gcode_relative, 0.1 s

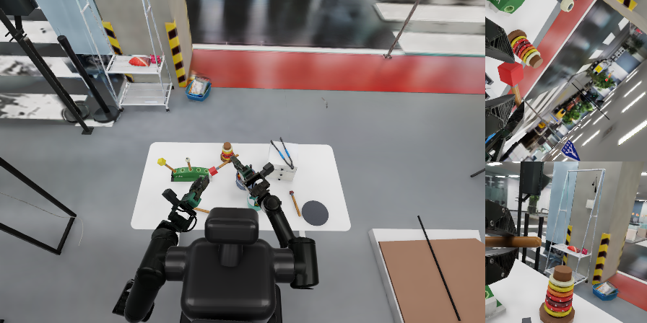R 587 18 224, 81 54 -23, -11 -26 -96, 14. L 457 151 245, 94 -33 -12, -15 -70 70, 43. Camera -169 -22 1339, 55 -1 -83, 1 -100 2

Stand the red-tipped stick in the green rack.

T1 G91 G1 X-2.2 Y4.8 Z-1.2 A2.5 B3.3 C-0.1 S0.0
T2 G91 G1 X0.0 Y0.0 Z0.0 A0.0 B0.0 C0.0 S42.2
